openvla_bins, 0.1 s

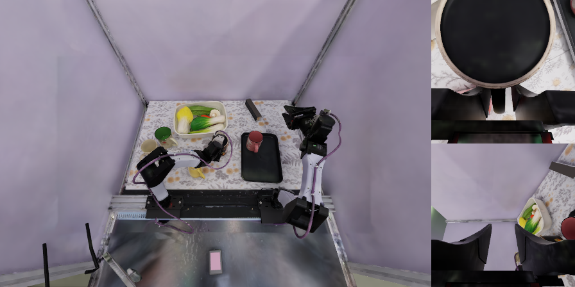R 332 -152 777, -19 -78 59, 17 57 80, 46. L 5 62 1035, 32 -25 92, 91 35 -22, 35. Camera 972, -1 -51 -86

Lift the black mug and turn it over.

128 128 128 128 128 128 136 127 127 127 128 128 128 107
